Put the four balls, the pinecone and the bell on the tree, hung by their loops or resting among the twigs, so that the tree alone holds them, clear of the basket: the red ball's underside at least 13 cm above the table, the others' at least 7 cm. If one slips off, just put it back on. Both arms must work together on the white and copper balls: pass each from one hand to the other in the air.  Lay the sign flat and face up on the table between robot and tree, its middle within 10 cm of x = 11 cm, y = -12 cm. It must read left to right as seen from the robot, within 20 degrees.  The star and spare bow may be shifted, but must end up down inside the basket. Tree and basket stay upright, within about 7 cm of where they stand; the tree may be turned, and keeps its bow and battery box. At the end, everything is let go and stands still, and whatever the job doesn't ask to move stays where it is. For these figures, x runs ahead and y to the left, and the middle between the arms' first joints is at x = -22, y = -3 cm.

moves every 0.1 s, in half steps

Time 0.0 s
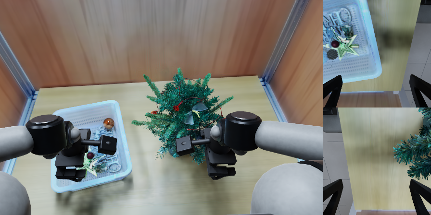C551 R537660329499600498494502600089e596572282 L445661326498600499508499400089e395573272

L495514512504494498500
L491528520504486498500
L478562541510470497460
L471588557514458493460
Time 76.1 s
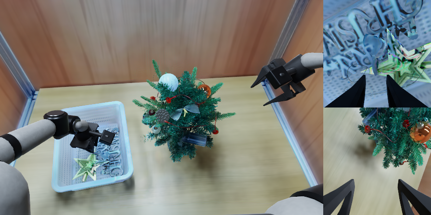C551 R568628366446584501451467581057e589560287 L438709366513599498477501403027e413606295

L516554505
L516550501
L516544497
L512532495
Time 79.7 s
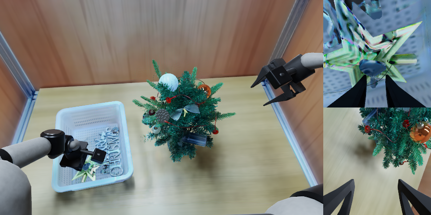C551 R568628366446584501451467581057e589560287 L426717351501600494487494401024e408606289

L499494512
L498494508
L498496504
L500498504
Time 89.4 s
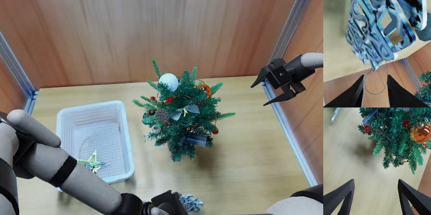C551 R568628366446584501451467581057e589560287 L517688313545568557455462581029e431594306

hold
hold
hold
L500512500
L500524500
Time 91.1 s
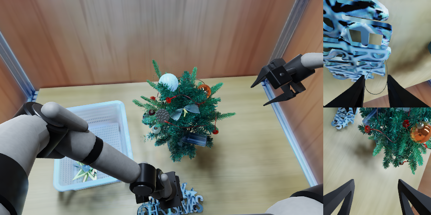C551 R568628366446584501451467581057e589560287 L516707329537586536481469593029e445594311

L499536512490520507490
L500536502488520503490
L500536498490518503490
L498536496490516503490e532512500
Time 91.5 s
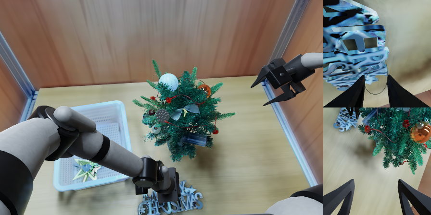C551 R568628366446584501451467581057e589560287 L515713332538589527493474596029e449597312

L502526492492514502490e530506502
L504514494494510500490
L500508494496506500518
L496508492496502500518
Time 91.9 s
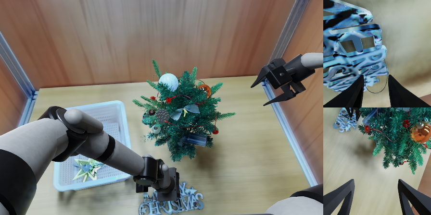C551 R568628366446584501451467581057e589560287 L516716333539589523497476597037e453598312

L499508490496502500514
L499506490
L498504492
L500504492
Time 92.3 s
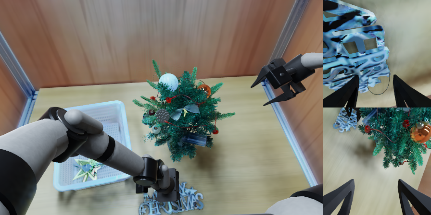C551 R568628366446584501451467581057e589560287 L515716332539589523497477597045e453598312

L498504494
L498502496
hold
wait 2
L498492494
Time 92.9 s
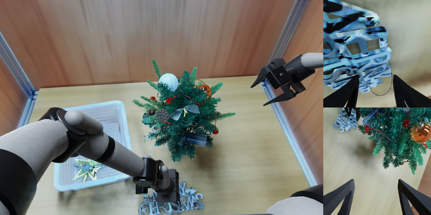C551 R568628366446584501451467581057e589560287 L515716332539590522497478597045e453598312

L495484488
L491466474
L481454471
L477448471
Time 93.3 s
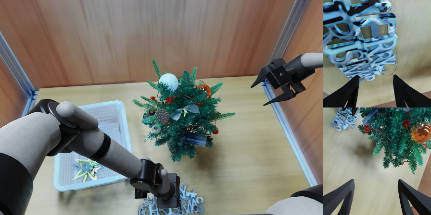C551 R568628366446584501451467581057e589560287 L515709324541589519499479598045e450592312

L475450473
L511444475514482497500
L549436477525466489500
L561448485521472483500
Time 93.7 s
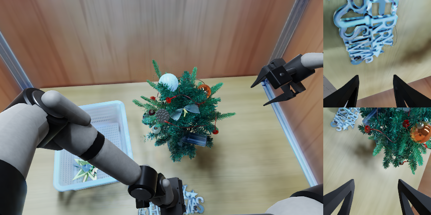C551 R568628366446584501451467581057e589560287 L517700320540586532487470595045e447586312

L552468497513486483500
L517490511508492492500
L506496506504496496500e490510497
L500498506e490508497
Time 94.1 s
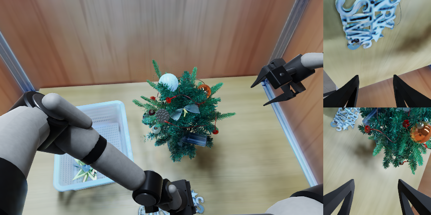C551 R568628366446584501451467581057e589560287 L525696319545580539480467592045e446588312

L498498506
L498498506
L500498504
L500498504
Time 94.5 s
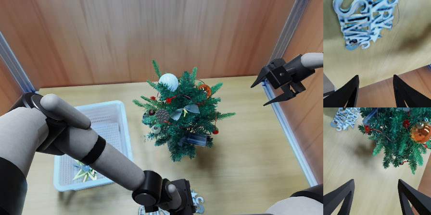C551 R568628366446584501451467581057e589560287 L524696319545580540479466592045e446589312

hold
hold
hold
hold
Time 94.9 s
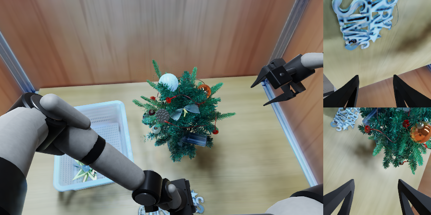C551 R568628366446584501451467581057e589560287 L524696319545580540479466592045e445589312

hold
hold
hold
hold
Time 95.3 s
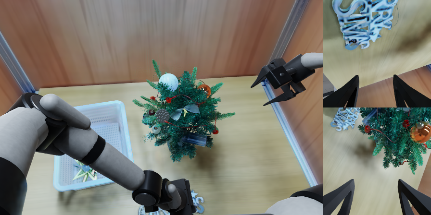C551 R568628366446584501451467581057e589560287 L524696319545580540479466592045e445589312

hold
hold
hold
hold
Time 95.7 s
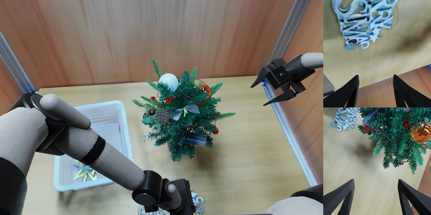C551 R568628366446584501451467581057e589560287 L524696319545580540479466592045e445589312

done
